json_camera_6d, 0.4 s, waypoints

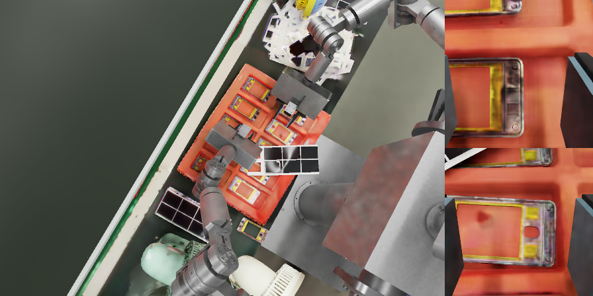R 190 -92 1163, -34 62 71, -84 -54 7, 40. L 66 -46 1174, 30 -35 89, 82 57 -5, 39. Camera 1268, -1 -11 -99
{"right": {"position": [0.190, -0.092, 1.163], "rotation": [-0.426, 0.570, -0.702, -0.838, -0.542, 0.069], "gripper": 0.040}, "left": {"position": [0.066, -0.046, 1.174], "rotation": [0.488, -0.746, -0.454, 0.820, 0.570, -0.055], "gripper": 0.039}}

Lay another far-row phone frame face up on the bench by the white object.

{"right": {"position": [0.190, -0.093, 1.165], "rotation": [-0.427, 0.572, -0.700, -0.838, -0.541, 0.069], "gripper": 0.040}, "left": {"position": [0.069, -0.046, 1.222], "rotation": [0.476, -0.755, -0.452, 0.828, 0.558, -0.060], "gripper": 0.040}}
